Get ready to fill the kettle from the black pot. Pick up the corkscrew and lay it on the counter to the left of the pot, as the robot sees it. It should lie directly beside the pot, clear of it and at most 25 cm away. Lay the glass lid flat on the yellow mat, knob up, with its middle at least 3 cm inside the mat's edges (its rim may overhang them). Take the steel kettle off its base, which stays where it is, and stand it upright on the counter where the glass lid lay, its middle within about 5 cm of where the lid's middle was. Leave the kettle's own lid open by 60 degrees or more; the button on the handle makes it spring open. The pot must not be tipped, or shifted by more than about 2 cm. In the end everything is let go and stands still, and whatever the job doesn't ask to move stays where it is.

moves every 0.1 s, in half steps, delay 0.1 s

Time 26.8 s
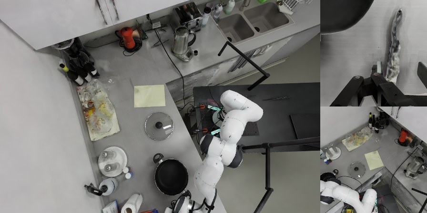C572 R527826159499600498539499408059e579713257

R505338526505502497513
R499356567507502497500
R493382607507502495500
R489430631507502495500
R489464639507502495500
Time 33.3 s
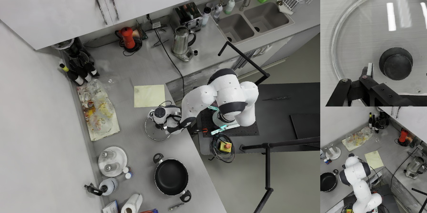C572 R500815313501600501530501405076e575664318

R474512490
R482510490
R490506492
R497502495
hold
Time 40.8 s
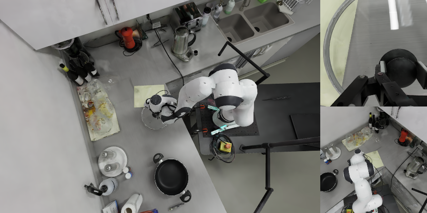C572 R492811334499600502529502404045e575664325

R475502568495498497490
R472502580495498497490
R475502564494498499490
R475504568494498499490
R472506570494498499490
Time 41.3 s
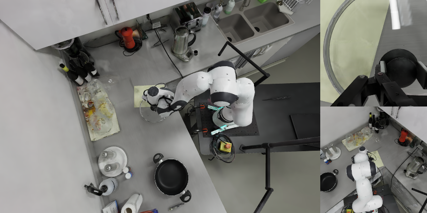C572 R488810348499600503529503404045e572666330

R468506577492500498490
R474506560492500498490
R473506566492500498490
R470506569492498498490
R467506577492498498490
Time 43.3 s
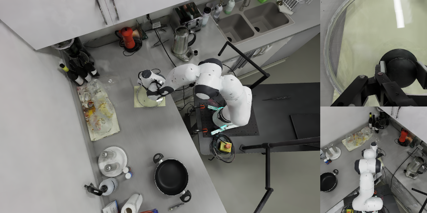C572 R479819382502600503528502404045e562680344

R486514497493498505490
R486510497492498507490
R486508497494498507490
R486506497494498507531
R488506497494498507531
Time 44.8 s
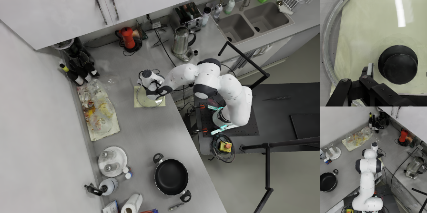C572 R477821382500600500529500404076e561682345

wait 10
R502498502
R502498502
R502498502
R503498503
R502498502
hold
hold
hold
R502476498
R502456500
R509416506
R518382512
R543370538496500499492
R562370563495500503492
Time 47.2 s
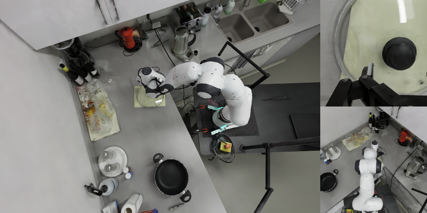C572 R476808385497600501527502404075e566676344

R583386588495498505493
R596404603494496507500
R597414606492496508500
R594420601490494510500
R589420598489494512500
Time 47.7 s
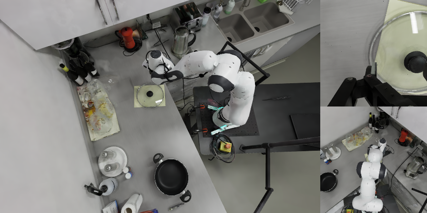C572 R488790403492600502525504403068e578665347

R585418595489494512500
R574428582491494512500
R564438570492494510500
R555448557492494508500
R539464537492492507500
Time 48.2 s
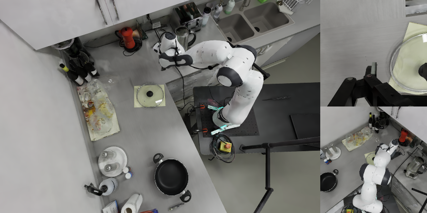C572 R502776423484599501524504403068e589660350

R536466539492492507500
R539466546492492508500
R547462556492494508500
R538468549492494508500
R539466554492494508500
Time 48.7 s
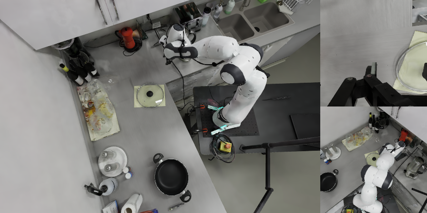C572 R511771433480598500524505403068e594658351

R539468556492494508500
R543466563492492510500
R535472553492492508500
R537472555492492508500
R538474558493494511500
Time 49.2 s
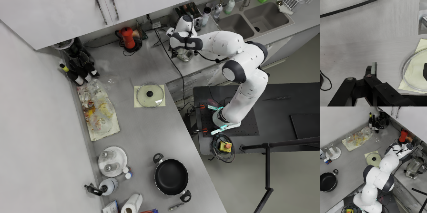C572 R521766444476597498524504403068e598658353

R543474565493494511500
R534480557494492509500
R538484560494492509500
R539488564493492511500
R543490573493492511500
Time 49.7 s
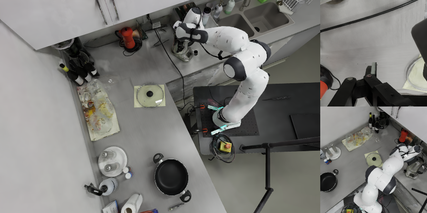C572 R531761453472596497523504403068e600658356

R535496563493492511500
R538498568493492511500
R538500570493492511500
R545500576493492511500
R535500565496492509500
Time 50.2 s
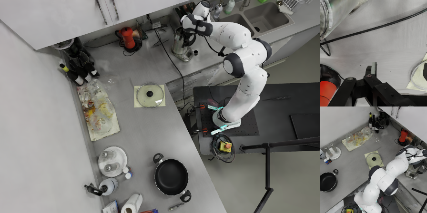C572 R541759464468595496523504403068e602659360

R538502568495492511500
R540502570495492511500
R546502578495492513500
R536502567495492511500
R540502570495492511500
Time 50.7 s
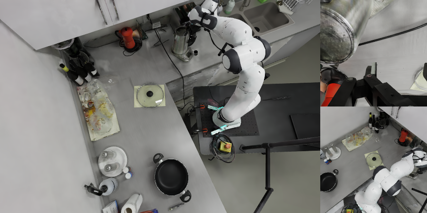C572 R552759474464593495523504403068e603662366

R541502573495492511500
R546502580495492513500
R538504570495492511500
R541504573497492512500
R543504575497492514500
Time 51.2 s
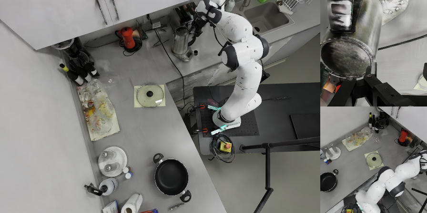C572 R563758486460591494522503402068e606668374

R548502580497492514500
R540504570497492514500
R543506573497490514500
R543506575497490514500
R549504583497490514500
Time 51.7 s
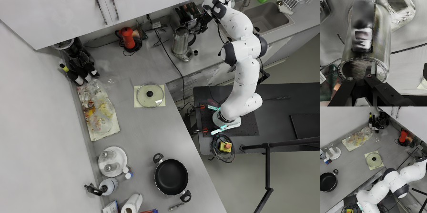C572 R573758495456590493521503402068e609674382

R539504572497492512500
R527522570499492512500
R512536564499490512500
R501544560499490514500
R498544553499490514500
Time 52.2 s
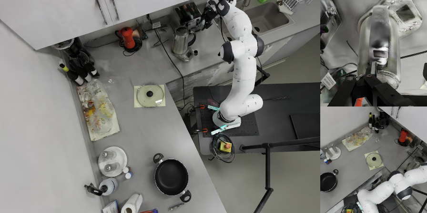C572 R581760505454588493521503402068e613684391

R499534543499492512500
R493526531500492510500
R487520522500492510500
R482518516500492510500
R481518512500494510500
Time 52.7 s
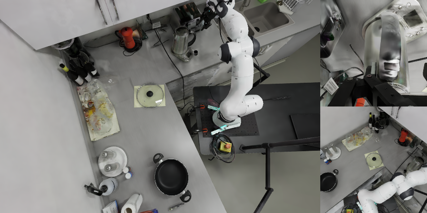C572 R581766510453588492522503403068e614693396

R483518511500494510500
R485520511500494510500
R485520513500494510500
R487516513500496508500
R489512512500496508500
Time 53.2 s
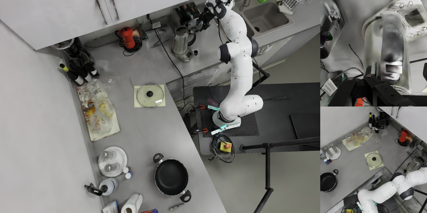C572 R579768510452587491523502403068e614696397

R491508512500496508500
R492504510500496508500
R492504510500496508500
R492504508500496508500
R494504509500496508500
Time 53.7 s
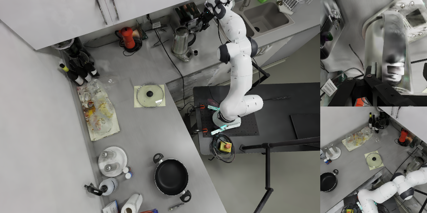C572 R579769511452587491523503403068e614697398

R498498508501496506500
R501492506501496504500
R499490504
R498492502
R496496499
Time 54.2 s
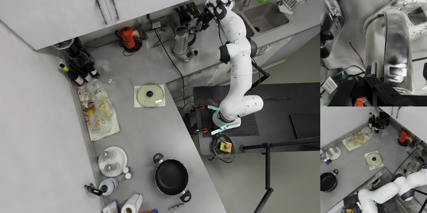C572 R579770512449586490525503403068e615700400

hold
hold
R500504498
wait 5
R489510495500502498500
R477520491499506496500
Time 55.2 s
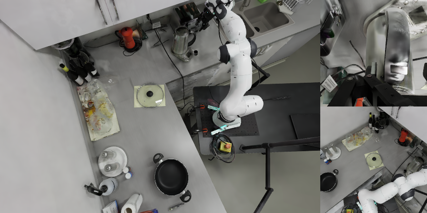C572 R578770512449585490525503403068e615701400

R460536487500508492500
R448546484498512489500
R444548483499516485500
R449546480499516485500
R465534484499514487500
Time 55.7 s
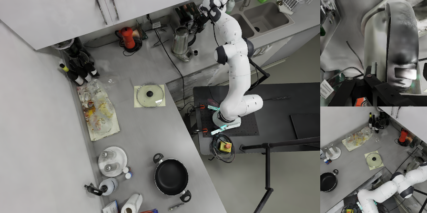C572 R568777510451587489524501403068e610701399

R479524485500512490500
R492516490500510492500
R495514493502508492500
R503506495501508494500
R505502497501508494500
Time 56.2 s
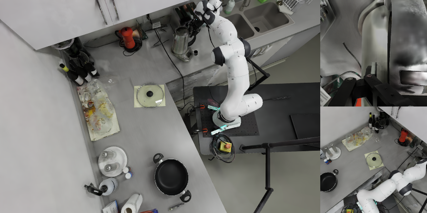C572 R562783508453588490521500402068e606700398

R509496498501508494500
R508494500501508494500
R510494500503508495500
R510494500503506495500
R509494496501506494460
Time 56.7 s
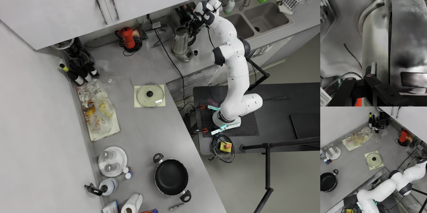C572 R562784508453588491520500402068e605700398

R508498493499504496460
R505500495499502496460
R503504497500500498460
R498504500500500500460
R498506500500500500461
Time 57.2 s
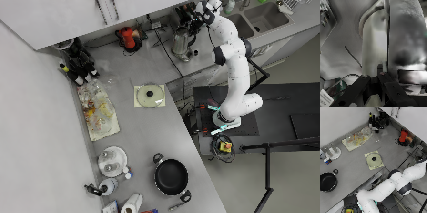C572 R563782508455589492518500402040e605697396

R496506501500498500461
R496506501500498500461
R496506501
R496506501
R496506501
R498504502
R498494502
R498482502
R502468498
R507456495
R527438488
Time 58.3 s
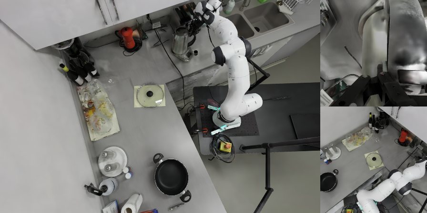C572 R563782507456589492518500402040e605696396

R546420477
R563402467
R577384460
R579378456
R572378455499500506490
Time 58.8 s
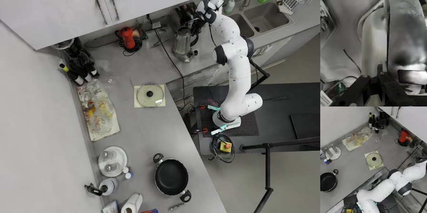C572 R569779505458591492518500402040e606692394

R546394461500498510490
R522412468499498512490
R505426477499498512490
R500434484500498510490
R497434487500498510490
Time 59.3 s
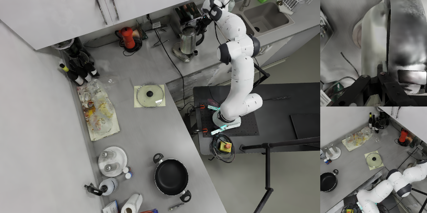C572 R577773501459591492517499401040e608684390

R496432491502498511490
R495434493502498511490
R499448496502500509490
R501470496500500508490
R498494500499500506490
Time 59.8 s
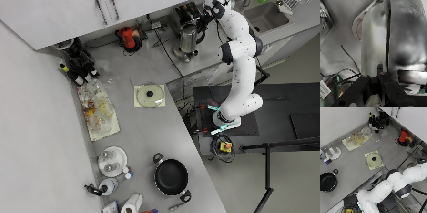C572 R577764500457590492519500402040e609681388

R496512501
R493518505
R492514507
R493508511
R497504514
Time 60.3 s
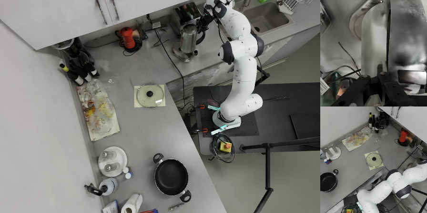C572 R576764498455589490519499402040e610680387

R501502515
R501500515
R501498515
R501500513
R502500509
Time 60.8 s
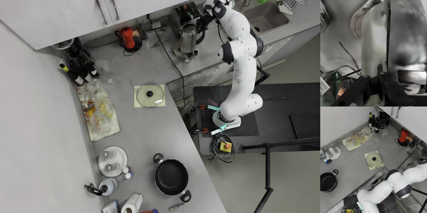C572 R576764499455589491519499402040e610681388

R501502504
hold
hold
hold
hold
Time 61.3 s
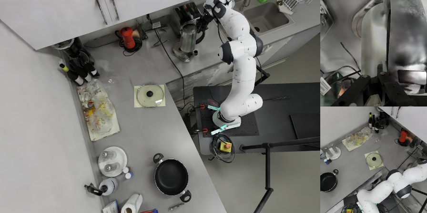C572 R576765500455589491519500402040e609681388

hold
R484496488
R466492476500496500490
R444488459500492500490
R424484444500490500490
R415480432500488500490
R413476421498488500490
R418476416498488500490
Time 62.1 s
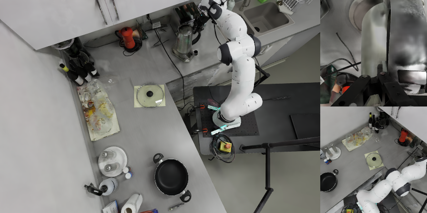C572 R563763496455589489525501403040e606680386

R425476414498488500490
R449482427498492500490
R453484426498492498490
R454484422498490498490
R447484416499488496490
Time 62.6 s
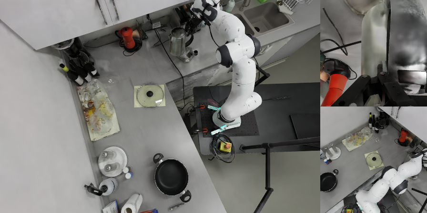C572 R550760487454588486531501405040e602676381

R455486424499490496490
R455484418499488494490
R456486414499488494490
R451484407499486494490
R463486420499490496490
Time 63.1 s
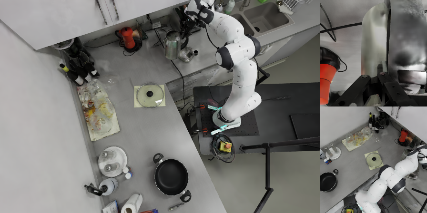C572 R539758477455587482538500407040e600672377

R464486414499490496490
R465488410501488494490
R462488403501486494490
R470490413501488494490
R471488410501488494490
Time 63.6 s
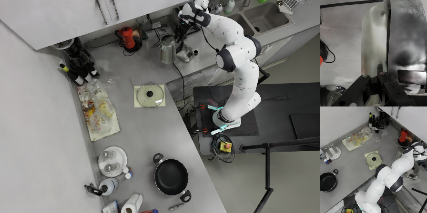C572 R528757466456587478544500410040e598668372

R472488406501488494490
R470488397501486494490
R479490409501488494490
R480490405501488494490
R481492401501488494490
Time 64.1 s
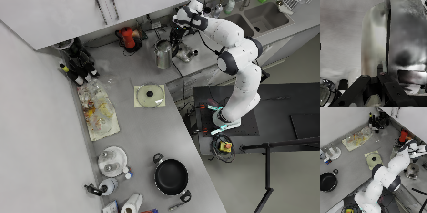C572 R519755454457587474551500414040e597665366

R481492393501486494490
R488492407501488494490
R489492401503488495490
R492492398503488495490
R492492390503486495490
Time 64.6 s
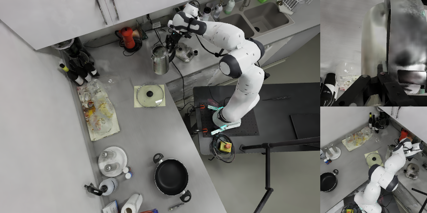C572 R512754440459586471557499418040e597661360

R497494403503488495490
R498494399503488495490
R501494396503486495490
R500496389503486495490
R505496405503488495490
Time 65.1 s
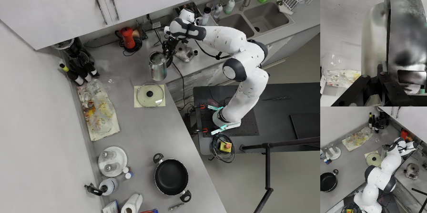C572 R507753426461586467562499422040e599658354

R508496401505488497490
R511496396505486497490
R511496388505486497490
R514496403505486497490
R514496399505486497490
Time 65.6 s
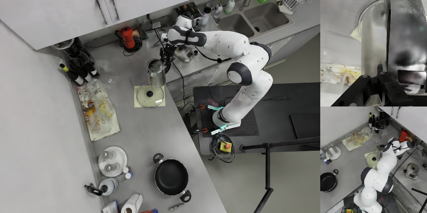C572 R504753411463586465568499426040e601655348

R517496395505486497490
R517498387505486497490
R519498404504488499490
R520496400504488499490
R521496398504488499490
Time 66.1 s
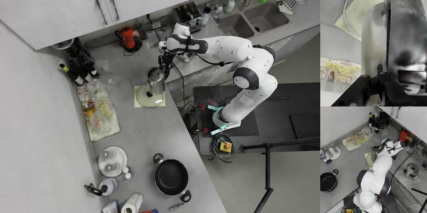C572 R502753395466586462573499432040e604652342

R519496389504486499490
R517496403504488501490
R516496399502488500490
R517496397502490500490
R516496391502488500490
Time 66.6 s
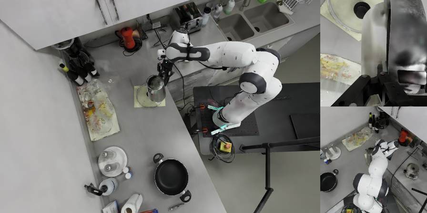C572 R502754380469586460578499437040e607650337

R517496405502492500490
R516494401502490502490
R516494399502490502490
R516494393502490502490
R516494409502492502490
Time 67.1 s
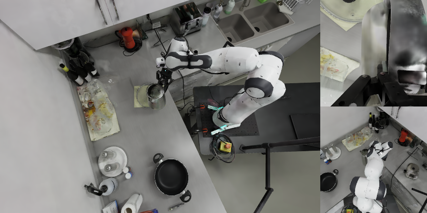C572 R501754363472586457582499443040e611649331

R517494405502490500490
R517496403504490501490
R517496395503488503490
R516496409503492503490
R517498407502492502490
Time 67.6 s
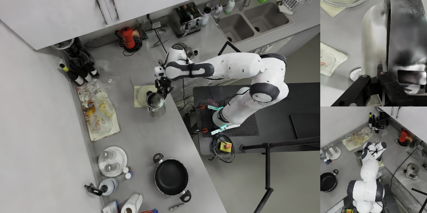C572 R500754349474586455586499449040e613648328

R519500406502490500490
R516502399502488500490
R517502416502490500490
R515520421502492502490
R517538426503492503490
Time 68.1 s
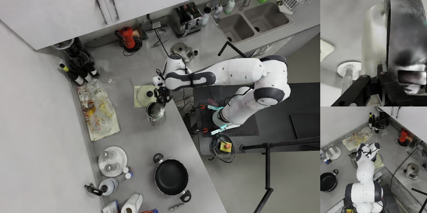C572 R500755334478585453589499455040e615648325

R519554426503492503490
R519546441503492503490
R515562458502492502490
R513576476502494502490
R511588488503494503490
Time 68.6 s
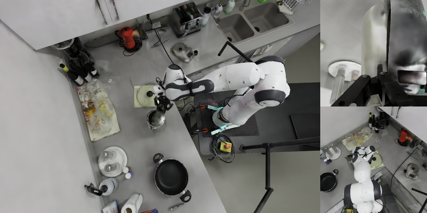C572 R500763323478585453590499456040e613648324

R510580492503494503490
R510574490504494501490
R511562488502494502490
R509552488502494502490
R511544488503494503490
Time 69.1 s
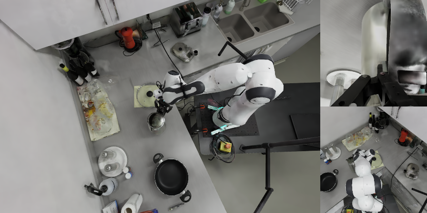C572 R500778323478585453590499456040e604650328

R513534489503492503490
R513528489503492503490
R513522487503492503490
R511520486503492503490
R511514486503492503490
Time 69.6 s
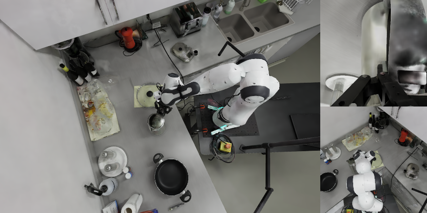C572 R500783323478586453590499456040e600651329

R511514486502492502490
R511516486502492502490
R511514486502492502490
R511512488503494503490
R511506488503494503490
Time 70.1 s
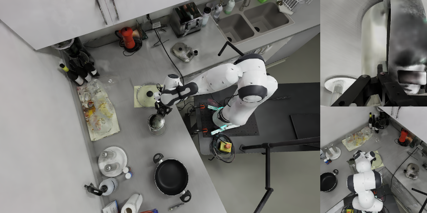C572 R501786323478585453590498456040e598652330

R509502488503492503490
R511502486503492503490
R511502486503492503490
R511502488502494502490
R512502490502496500528
